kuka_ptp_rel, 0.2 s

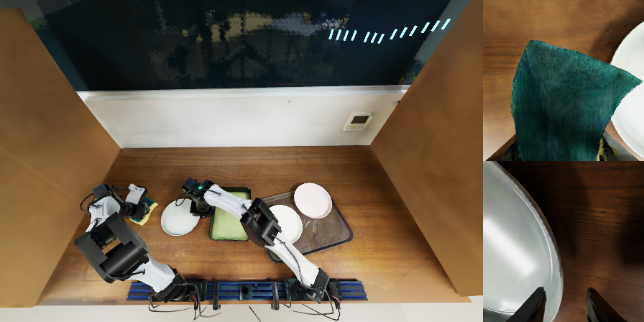R joints 55 146 128 -60 -9 57, 292 211 40, -1 27 -96, 1 -96 -27, 27. L joints 44 96 66 -45 19 52, 288 454 105, 39 -7 -92, -16 -99 1, 44. Camera -62 3 879, 63 1 -78, 0 -100 -2

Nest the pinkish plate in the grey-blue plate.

R: PTP_REL {A1 -0.38, A2 -2.17, A3 1.92, A4 -4.92, A5 0.16, A6 -0.25}
R: GRIP(28.5)
L: GRIP(0.0)
